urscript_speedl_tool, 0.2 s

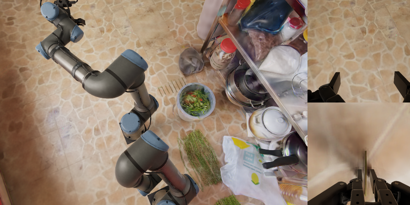R -12 1390 24, 0 100 0, -54 0 -84, 16. L -483 916 793, -4 87 50, 100 0 8, 87. Camera 1406, 0 95 30, 100 0 0

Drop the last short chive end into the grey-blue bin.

speedl(in_tool([-0.002, -0.002, 0.001, 0.00, 0.00, 0.00]), a=5) # right
rq_move(241) # right
speedl(in_tool([0.000, 0.000, 0.000, 0.00, 0.00, 0.00]), a=5) # left
rq_move(1) # left
